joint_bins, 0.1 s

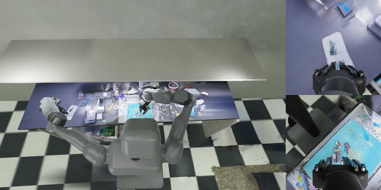R joints 47 68 -108 91 41 2 -52, 415 -37 25, -20 19 -96, 70 72 0, 35. L joints -42 -31 138 -35 -71 2 62, 428 713 23, 10 -8 -99, -64 -77 0, 14. Camera -81 -47 1355, 47 0 -88, -1 -100 -1

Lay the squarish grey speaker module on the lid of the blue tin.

127 128 128 127 128 128 129 102 131 128 127 130 127 127 128 0
